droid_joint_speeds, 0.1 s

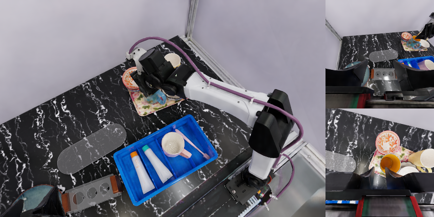R joints 18 112 95 -25 3 4, 503 -147 164, 72 18 -67, 23 -97 -1, 34. L joints 2 48 45 -10 17 -3, 312 268 280, 94 -26 -22, -24 -96 12, 85. Camera 153 2 757, 35 -24 -91, -56 -83 0

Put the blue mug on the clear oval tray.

[0.00, 0.03, -0.03, 0.06, 0.00, 0.00, 0.60, 0.00, 0.00, 0.00, 0.00, 0.00, 0.00, 0.00]
